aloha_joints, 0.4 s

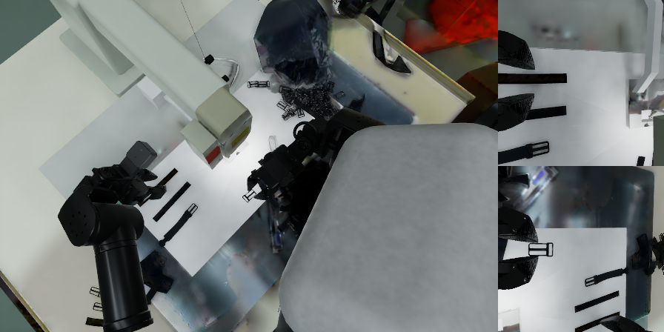R joints 14 -30 27 -132 35 37 66, 261 -50 87, 13 57 -81, 99 -8 9, 18. L joints -34 23 -41 -76 -29 25 -76, 478 110 40, -2 -37 -93, -100 4 0, 33. Camera 176 59 916, 17 -18 -97, -72 -69 0
[-0.597, 0.408, -0.720, -1.325, -0.514, 0.445, -1.327, 0.35, 0.252, -0.520, 0.478, -2.296, 0.617, 0.650, 1.146, 0.20]

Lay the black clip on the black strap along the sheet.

[-0.323, 0.553, -0.594, -1.792, -0.440, 0.570, -1.351, 0.35, 0.252, -0.520, 0.478, -2.296, 0.617, 0.650, 1.146, 0.00]
